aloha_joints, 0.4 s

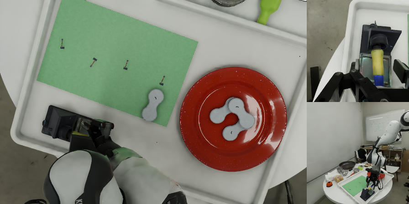R joints -8 40 15 -124 74 155 36, 518 138 62, 12 56 -82, 98 -21 0, 62. Camera 725 -34 855, -15 2 -99, 2 -100 -3
[-0.141, 0.692, 0.270, -2.167, 1.287, 2.708, 0.627, 0.70]

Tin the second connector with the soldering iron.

[-0.130, 0.697, 0.268, -2.162, 1.289, 2.715, 0.629, 0.70]
